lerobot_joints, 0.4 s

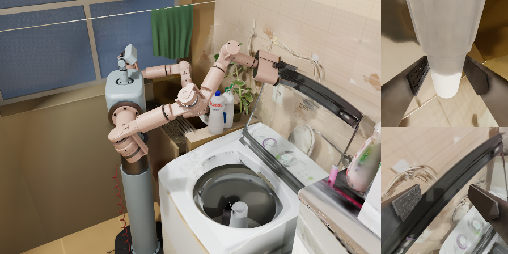R joints 26 83 27 -46 39 77 68, 758 -271 946, 93 -14 -33, -28 -85 -45, 82. L joints -10 99 55 -87 -71 92 54, 561 354 429, 52 74 -43, -60 67 44, 56. Camera 115 -1554 1603, 11 82 -56, 99 -14 0
{"right_j1.pos": 26.0, "right_j2.pos": 82.8, "right_j3.pos": 27.0, "right_j4.pos": -45.7, "right_j5.pos": 38.6, "right_j6.pos": 76.7, "right_j7.pos": 67.9, "right_grip.pos": 100, "left_j1.pos": -9.8, "left_j2.pos": 98.7, "left_j3.pos": 54.6, "left_j4.pos": -86.7, "left_j5.pos": -71.4, "left_j6.pos": 91.9, "left_j7.pos": 54.2, "left_grip.pos": 68}

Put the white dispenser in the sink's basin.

{"right_j1.pos": 26.0, "right_j2.pos": 82.8, "right_j3.pos": 27.0, "right_j4.pos": -45.7, "right_j5.pos": 38.6, "right_j6.pos": 76.7, "right_j7.pos": 67.9, "right_grip.pos": 100, "left_j1.pos": -4.0, "left_j2.pos": 94.7, "left_j3.pos": 57.4, "left_j4.pos": -77.5, "left_j5.pos": -87.6, "left_j6.pos": 81.0, "left_j7.pos": 70.1, "left_grip.pos": 19}
